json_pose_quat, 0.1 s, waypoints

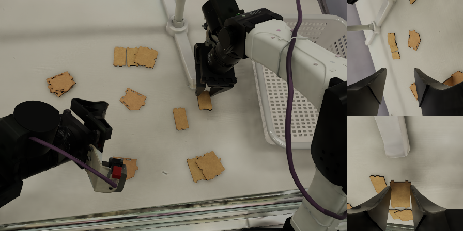R 351 -136 55, 16 15 -98, 5 -99 -14, 32. L 241 90 145, 48 -68 -55, -59 22 -78, 44. Camera 21 5 719, 37 -9 -93, -2 -100 9
{"right": {"position": [0.351, -0.136, 0.055], "rotation": [0.073, -0.994, -0.021, -0.082], "gripper": 0.032}, "left": {"position": [0.241, 0.090, 0.145], "rotation": [0.059, -0.413, 0.779, -0.468], "gripper": 0.044}}

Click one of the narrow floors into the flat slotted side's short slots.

{"right": {"position": [0.333, -0.109, 0.077], "rotation": [0.079, -0.985, 0.148, -0.036], "gripper": 0.021}, "left": {"position": [0.246, 0.062, 0.144], "rotation": [0.086, -0.299, 0.814, -0.490]}}
